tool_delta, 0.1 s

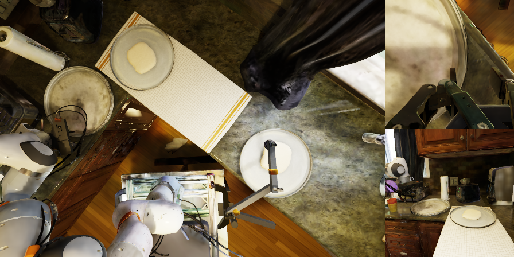R -625 789 -37, -5 100 7, 16 8 -98, 43. Camera 900, -7 100 1, 100 7 0

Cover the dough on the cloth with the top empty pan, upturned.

R498492513502501498501
